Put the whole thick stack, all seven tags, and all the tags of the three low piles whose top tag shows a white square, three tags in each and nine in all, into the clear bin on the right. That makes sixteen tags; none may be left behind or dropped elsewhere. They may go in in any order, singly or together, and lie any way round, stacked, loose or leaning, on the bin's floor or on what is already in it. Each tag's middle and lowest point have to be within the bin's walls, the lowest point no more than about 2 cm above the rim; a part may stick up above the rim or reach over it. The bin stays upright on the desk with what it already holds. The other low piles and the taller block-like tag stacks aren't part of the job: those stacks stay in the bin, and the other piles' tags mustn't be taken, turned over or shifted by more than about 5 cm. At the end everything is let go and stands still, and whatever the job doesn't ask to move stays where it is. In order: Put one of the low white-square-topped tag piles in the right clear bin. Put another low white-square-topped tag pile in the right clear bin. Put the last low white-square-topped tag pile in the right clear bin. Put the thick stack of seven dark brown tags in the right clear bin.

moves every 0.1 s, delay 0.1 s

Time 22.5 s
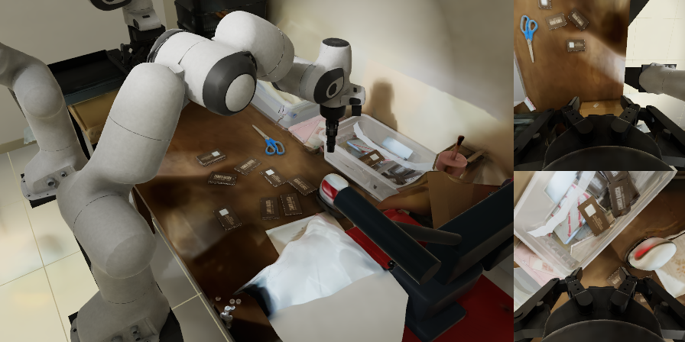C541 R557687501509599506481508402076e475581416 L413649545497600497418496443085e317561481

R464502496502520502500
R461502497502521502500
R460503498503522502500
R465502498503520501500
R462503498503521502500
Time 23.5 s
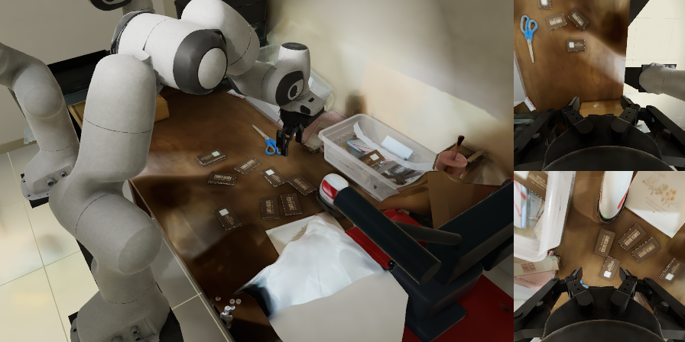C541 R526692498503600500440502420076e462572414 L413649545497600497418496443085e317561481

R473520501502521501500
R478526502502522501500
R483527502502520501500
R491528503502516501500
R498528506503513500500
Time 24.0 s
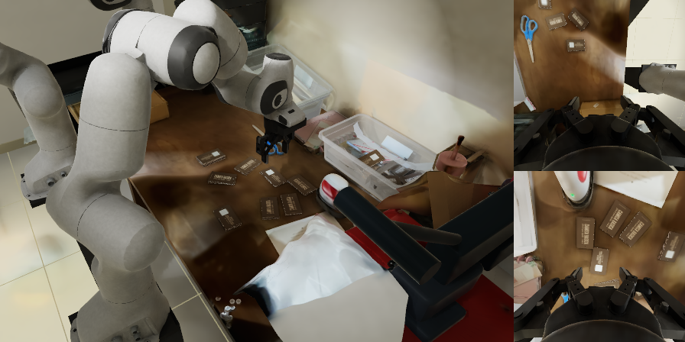C541 R514699497500600497424498436076e459572416 L413649545497600497418496443085e317561481

R504526508503510499500
R506524509503508499500
R507521509503507499500
R506518510503506499500
R506515510503506499500
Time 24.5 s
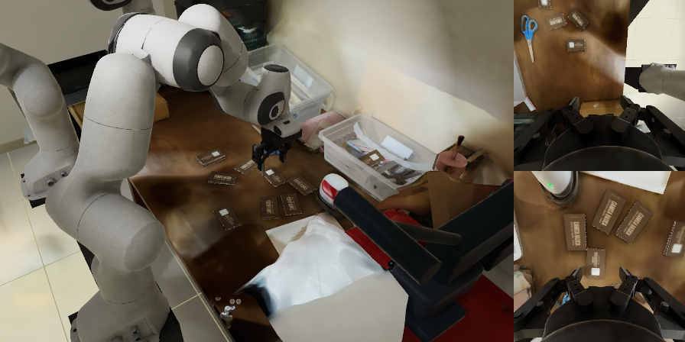C541 R512707496499600497419497442076e460574418 L413649545497600497418496443085e317561481

R506514510503506499500
R507514510503505499500
R507513510502505499500
R507511510502505498500
R508508511503504498500
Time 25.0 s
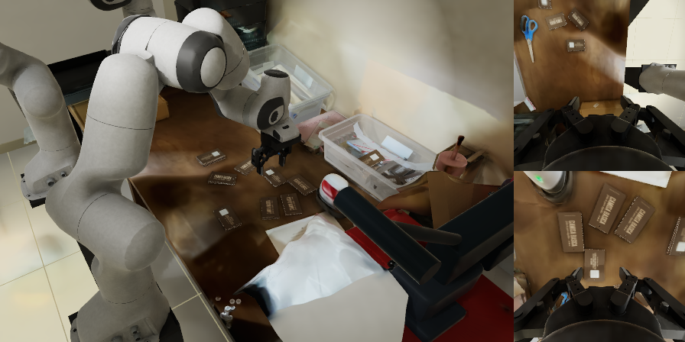C541 R511710495498600497417497444076e461575420 L413649545497600497418496443085e317561481

R508506512503504498500
R509505511503503498500
R509505511503503498500
R509505511503503498500
R507505509502503499500
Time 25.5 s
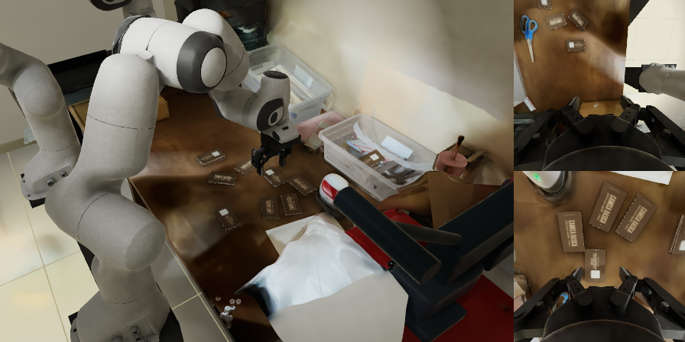C541 R512711496499600498417498445076e461576420 L413649545497600497418496443085e317561481

R505504508
R504502506
R502500504
R501499502
hold
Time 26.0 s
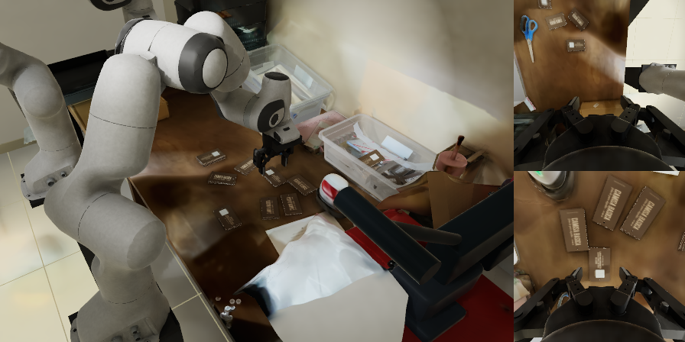C541 R513712498500600500415500447076e461577422 L413649545497600497418496443085e317561481

hold
R499499498
R499499498
R499499498
R499499498
R499500498
R499499498
R499500498
R499500498
R499500498
R499499498
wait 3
R500505499
R500510500
R500515500
R500514500
R501515502
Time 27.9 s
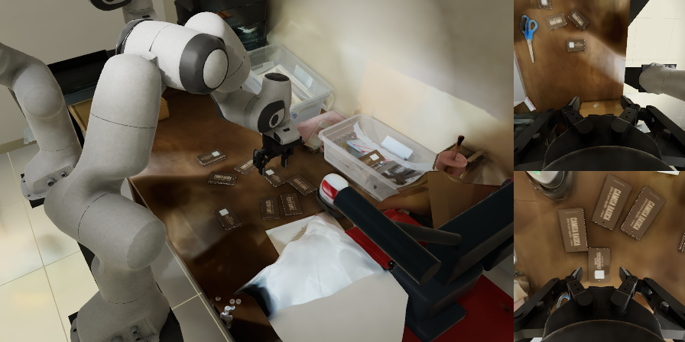C541 R513714498499600499415498447076e462578423 L413649545497600497418496443085e317561481

R502514503
R502514505
R503514506
R503515506
R503513506
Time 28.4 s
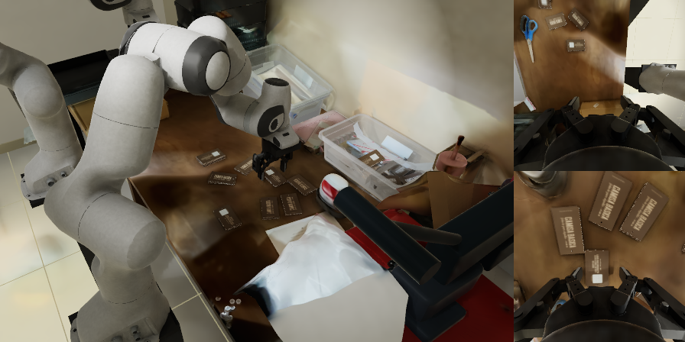C541 R512717497499600498415497447076e462579424 L413649545497600497418496443085e317561481

R503510507
R503507507
R504505507
R504504508
R504504508
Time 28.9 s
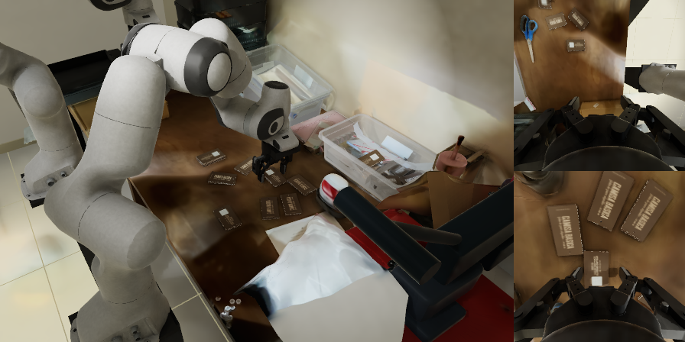C541 R512719497499600498415498447076e463581425 L413649545497600497418496443085e317561481

R503504506
R502503505
R501502503
R500501502
hold
